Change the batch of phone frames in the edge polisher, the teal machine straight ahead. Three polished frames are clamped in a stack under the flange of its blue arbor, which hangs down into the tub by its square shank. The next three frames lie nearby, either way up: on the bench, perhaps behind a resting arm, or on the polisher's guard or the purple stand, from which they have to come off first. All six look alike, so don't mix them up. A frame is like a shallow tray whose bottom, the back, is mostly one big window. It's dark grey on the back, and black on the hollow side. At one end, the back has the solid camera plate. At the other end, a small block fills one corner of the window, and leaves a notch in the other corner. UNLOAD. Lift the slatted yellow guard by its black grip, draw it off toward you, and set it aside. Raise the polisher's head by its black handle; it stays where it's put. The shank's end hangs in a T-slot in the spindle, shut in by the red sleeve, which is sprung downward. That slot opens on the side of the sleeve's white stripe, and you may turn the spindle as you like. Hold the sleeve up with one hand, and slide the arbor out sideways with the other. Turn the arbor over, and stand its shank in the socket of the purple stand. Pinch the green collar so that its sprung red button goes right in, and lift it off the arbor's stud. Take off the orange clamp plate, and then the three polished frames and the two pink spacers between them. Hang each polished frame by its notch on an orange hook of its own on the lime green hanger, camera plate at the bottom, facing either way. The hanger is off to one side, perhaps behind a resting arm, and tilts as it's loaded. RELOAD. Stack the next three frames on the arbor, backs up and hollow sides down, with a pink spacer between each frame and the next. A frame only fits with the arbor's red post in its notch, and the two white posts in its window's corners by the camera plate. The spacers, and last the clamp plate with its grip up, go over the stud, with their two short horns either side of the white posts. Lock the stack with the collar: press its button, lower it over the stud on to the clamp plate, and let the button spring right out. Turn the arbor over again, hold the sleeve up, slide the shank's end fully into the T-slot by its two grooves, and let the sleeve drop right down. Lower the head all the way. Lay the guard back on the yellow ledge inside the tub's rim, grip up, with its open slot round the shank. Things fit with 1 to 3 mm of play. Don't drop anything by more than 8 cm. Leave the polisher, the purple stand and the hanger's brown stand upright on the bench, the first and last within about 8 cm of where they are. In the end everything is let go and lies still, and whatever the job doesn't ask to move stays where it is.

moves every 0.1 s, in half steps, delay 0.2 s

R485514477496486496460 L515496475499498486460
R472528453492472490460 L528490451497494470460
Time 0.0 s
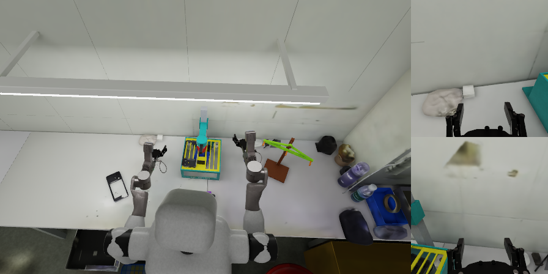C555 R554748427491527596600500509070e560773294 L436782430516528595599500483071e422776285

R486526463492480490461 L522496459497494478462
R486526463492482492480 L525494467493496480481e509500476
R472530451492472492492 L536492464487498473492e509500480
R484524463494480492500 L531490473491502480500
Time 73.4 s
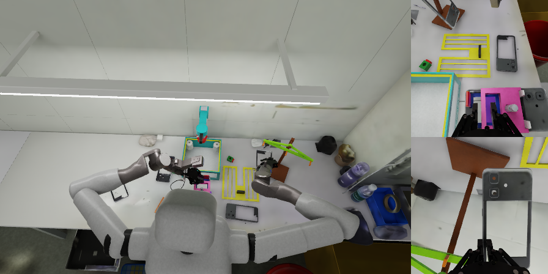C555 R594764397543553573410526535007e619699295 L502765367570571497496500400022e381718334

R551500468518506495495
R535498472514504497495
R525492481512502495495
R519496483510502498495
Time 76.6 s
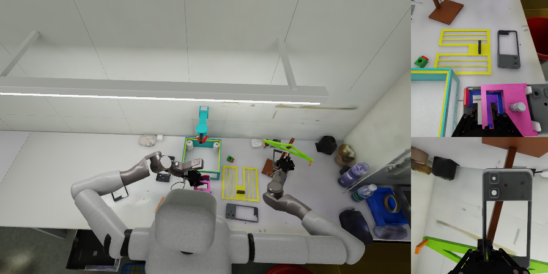C555 R615758397551525582414523546007e621706281 L502772367570571496495499400021e381720334

R504510500 L500500498500500500479
R502506500 L500500498500500500479
L500500498500500500490
L500500500500500500493
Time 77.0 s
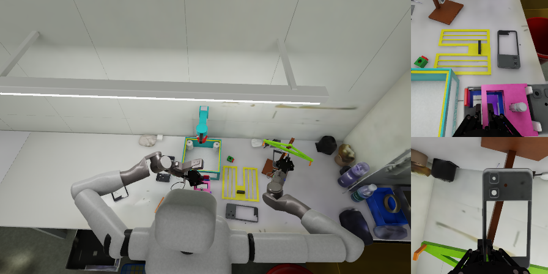C555 R615760397551525582414523546007e621706282 L502773367570571496495499400010e381720334

L500500500500500500493
L500500500500500500493
R502502498500500500527
R502500500500500500527
R502500500500500500521
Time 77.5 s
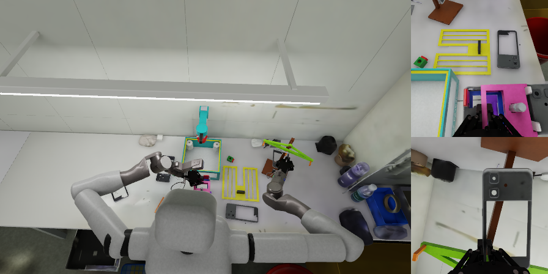C555 R615760397551525582414523546011e621706282 L502773367570571496495499400009e381720334

hold
hold
hold
hold
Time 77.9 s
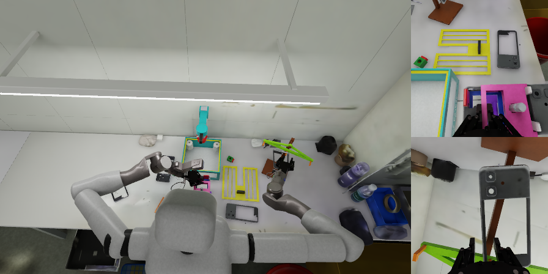C555 R615760397551525582414523546032e621706282 L502773367570571496495499400009e381720334

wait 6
L500450500
L500402500
L502418506
L500470506
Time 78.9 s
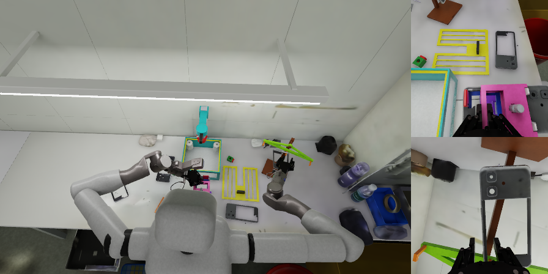C555 R615760397551525582414523546032e621706282 L502767366570572495495497400009e381719334

hold
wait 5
R485498473 L476488501
R470498447 L454476500498502500493
R468504447 L456476506
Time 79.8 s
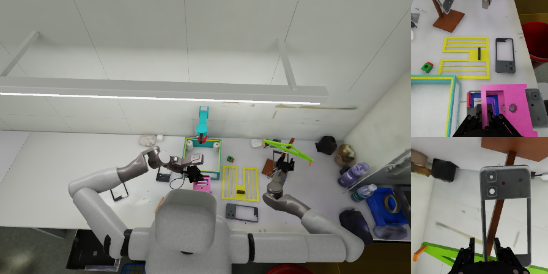C555 R615760397551525582414523546032e621706281 L501760367570571496495499400009e380715334

R459510480490498506500 L450494508498500498493
R446512504484496511500 L436510507
R435502519485492513500 L424520511496500500493
R457496514490494508500 L452516506
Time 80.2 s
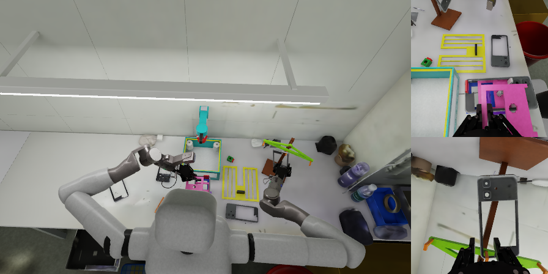C555 R606762390550532580413523544032e621706279 L489758367571570493493497400009e374712327

R459496516490494508500 L454522508498500500493
R449506516485494513500 L444528505498502498493
R439502523485492513500 L430536509496500498493
R459498518492496506500 L456526506
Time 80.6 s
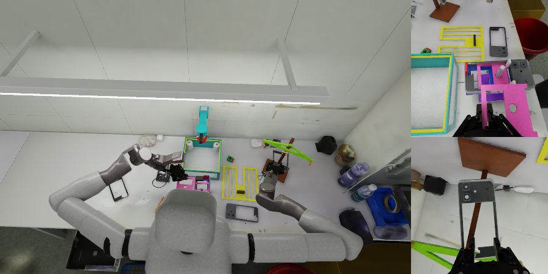C555 R597764392543545578410520538032e620706285 L478762368571570491491496400009e370712320

R460500512490496506487 L456528506
R448508506484494511487 L448534504498502498493
R440502509485494513491 L434544509
R460500508490496508500 L456530506
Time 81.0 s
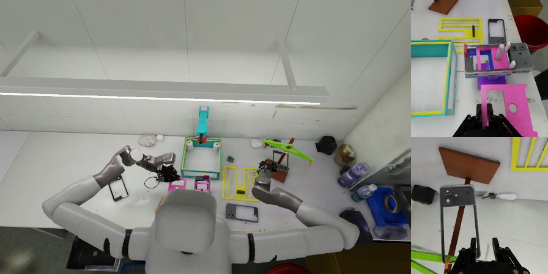C555 R589765394538554575408518534025e620704291 L470766369572569489490495401009e367712315

R460500502488494507500 L456530502498500500493
R450508492482494509500 L448536502
R440504495482494511500 L434548505
R460502498488496507500e493502526 L458532502
